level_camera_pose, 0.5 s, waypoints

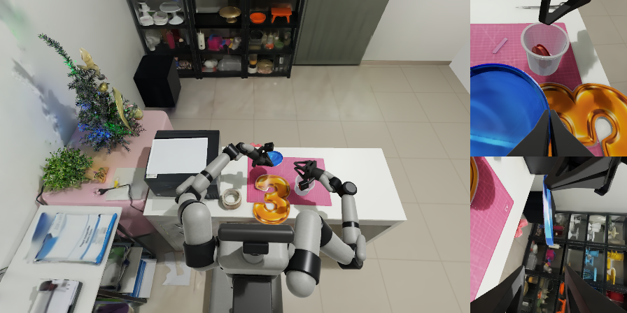R 277 1023 632, -74 30 60, -19 -95 24, 33. L 157 1042 652, 79 56 -24, -20 -13 -97, 1. Camera 1232, -2 83 56, 100 2 0
R569756408426530560481405524033 L539761413579556476480487403001

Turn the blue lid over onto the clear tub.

R566755408425532558476405520034 L541758412578555471473489404000
